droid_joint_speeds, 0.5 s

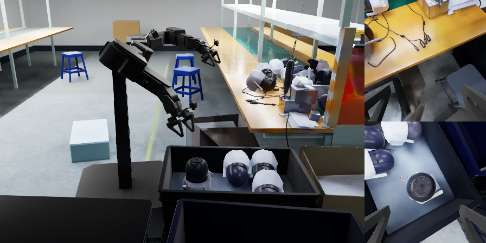R joints -61 109 99 -118 -108 -41 10, 310 -598 72, 41 -42 -81, -59 -80 11, 100. L joints 93 -48 -93 117 92 37 -42, 600 130 236, 62 -38 -69, -54 -84 -1, 99. Torso joints 121. Base. Camera 99 -2050 658, 12 93 -34, 99 -13 0

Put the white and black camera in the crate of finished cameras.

done
